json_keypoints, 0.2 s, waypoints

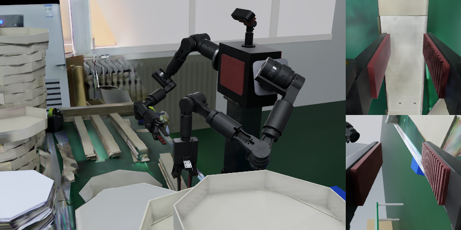R 353 -51 126, -11 97 -22, 20 -20 -96, 40. L 420 391 95, 1 -1 -100, 99 -12 1, 34. Camera 938 1678 920, -32 -88 -34, -94 34 0
{"right": {"points": [366.3, -167.0, 152.6, 347.0, -44.8, 155.1, 359.0, -56.6, 97.3]}, "left": {"points": [418.9, 391.3, 215.2, 447.2, 387.4, 95.6, 393.6, 393.8, 94.9]}}

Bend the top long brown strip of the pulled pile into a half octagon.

{"right": {"points": [363.3, -168.8, 115.7, 362.6, -45.1, 122.3, 366.8, -57.4, 61.7]}, "left": {"points": [419.4, 390.9, 215.6, 448.9, 386.6, 96.0, 393.1, 393.6, 95.2]}}
